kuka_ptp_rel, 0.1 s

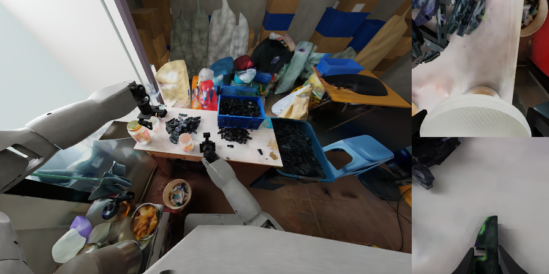R joints -5 -1 35 88 -21 -30 -33, 605 64 13, 84 10 -54, 11 -99 -1, 20. L joints 73 61 -81 -87 -6 17 83, 622 378 202, 0 0 -100, -99 15 0, 88. Torso joints -310. Camera 158 58 714, 57 1 -82, 0 -100 -1

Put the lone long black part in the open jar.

R: PTP_REL {A1 -0.22, A2 -0.30, A3 0.06, A4 1.47, A5 0.00, A6 -1.69, A7 -0.19}
R: GRIP(15.0)
L: GRIP(72.5)
